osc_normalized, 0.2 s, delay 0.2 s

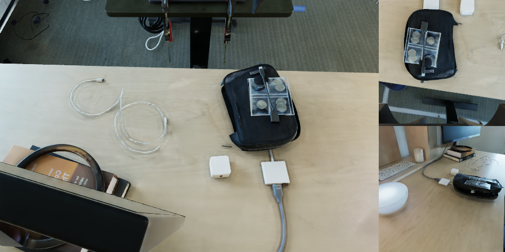R 380 76 201, 39 8 -92, 11 -99 -4, 47. Camera 862 -41 565, -46 0 -89, -1 100 0

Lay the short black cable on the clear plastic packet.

[0.002, 0.000, 0.001, 0.001, 0.003, 0.006, -0.34]
